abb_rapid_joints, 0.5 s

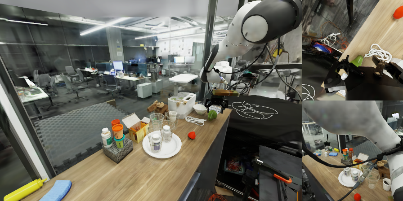R joints -10 50 -37 -99 41 127 -13, 467 -413 79, -5 15 -99, 82 56 5, 82. Camera 286 427 488, 64 -68 -37, -74 -67 -4
MoveAbsJ [-10.2,50.1,-37.4,-98.6,41.3,126.6,-13.2], vmax, fine, tool0;
g_MoveTo 81.8;

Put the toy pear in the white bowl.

MoveAbsJ [-5.8,64.0,-51.5,-85.3,53.9,119.6,-21.0], vmax, fine, tool0;
